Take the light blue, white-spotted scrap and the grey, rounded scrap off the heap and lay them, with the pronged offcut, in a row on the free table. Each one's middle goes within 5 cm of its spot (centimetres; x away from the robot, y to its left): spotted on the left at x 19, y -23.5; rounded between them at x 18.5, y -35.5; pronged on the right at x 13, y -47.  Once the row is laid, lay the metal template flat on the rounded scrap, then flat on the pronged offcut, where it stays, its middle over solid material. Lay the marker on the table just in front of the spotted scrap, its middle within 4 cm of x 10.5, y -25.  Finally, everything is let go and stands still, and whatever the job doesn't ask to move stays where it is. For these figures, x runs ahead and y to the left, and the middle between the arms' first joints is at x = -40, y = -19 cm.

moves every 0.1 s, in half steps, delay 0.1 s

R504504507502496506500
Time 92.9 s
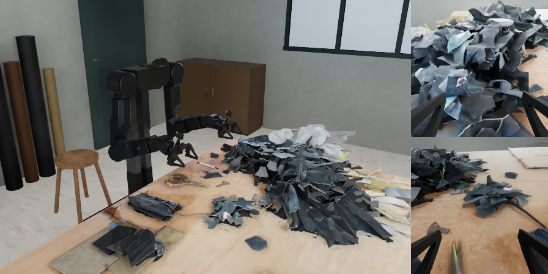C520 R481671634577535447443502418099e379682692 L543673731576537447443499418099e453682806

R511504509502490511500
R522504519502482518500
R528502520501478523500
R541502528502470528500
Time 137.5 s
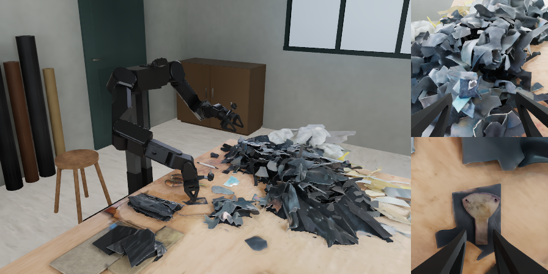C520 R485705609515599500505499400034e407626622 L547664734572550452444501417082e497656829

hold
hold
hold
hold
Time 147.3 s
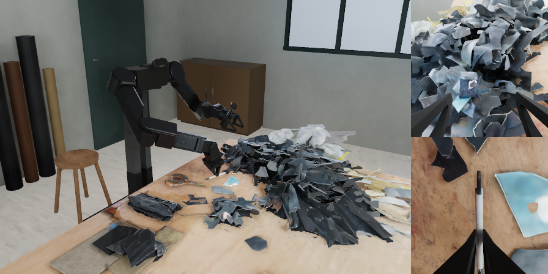C520 R512703664522596516559500419008e434625632 L547664734572550452444501417082e497656829

R494526494
R491528494
R489526495
R488524496
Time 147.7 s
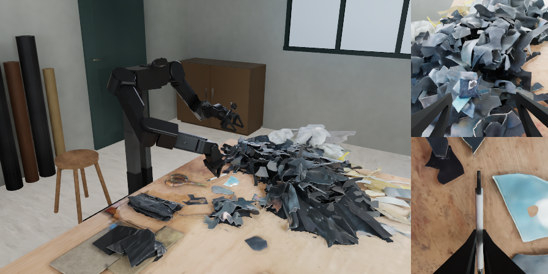C520 R513704663523596516559499419008e435626633 L547664734572550452444501417082e497656829

R487524499
R487522499
R489522498498500504522
R489522498498500504522
R490518500499500503518
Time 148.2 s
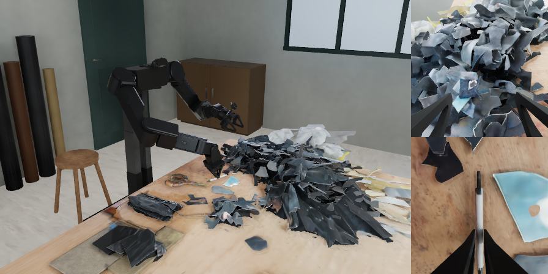C520 R513705663522596515559499419018e435626634 L547664734572550452444501417082e497656829

R494508499
hold
hold
hold
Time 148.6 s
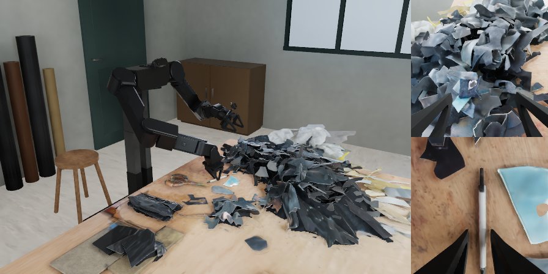C520 R512707663521597515559500419027e435627634 L547664734572550452444501417082e497656829

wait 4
R499486498
R499470498
R497438499503502498500
R493412497504504495500
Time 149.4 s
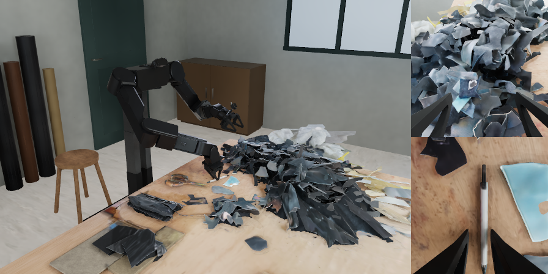C520 R511707663519597514559500419027e435627634 L547664734572550452444501417082e497656829

R475386474503512486511
R452380468505518482511
R419396463509520482517
R410408464510522479512e358486454
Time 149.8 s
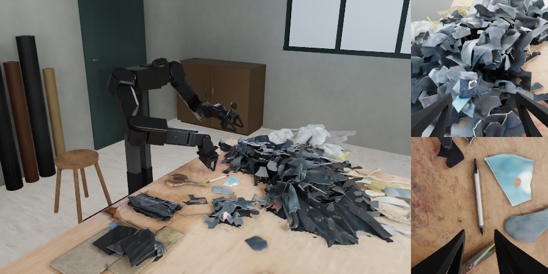C520 R505691659524596513551499414037e424621626 L547664734572550452444501417082e497656829

R416424475509520482514e371492469
R421444486508516487509
R445454494505510489509
R462458494505508489505
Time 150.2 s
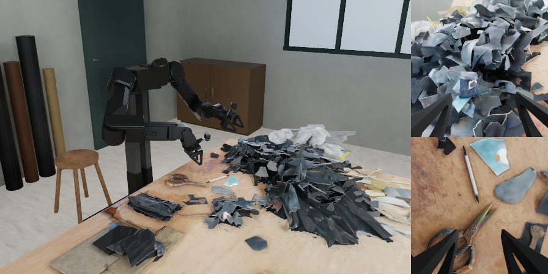C520 R488677649537592511535498406056e398618618 L547664734572550452444501417082e497656829

R479476502506504494500
R490488507
R497492509
R497492509
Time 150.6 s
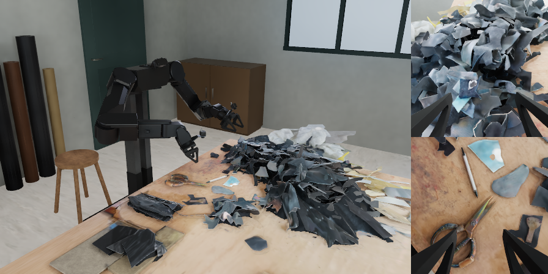C520 R485674648540591511532498405059e392616617 L547664734572550452444501417082e497656829

R498492508
R498494504
R497496499
hold
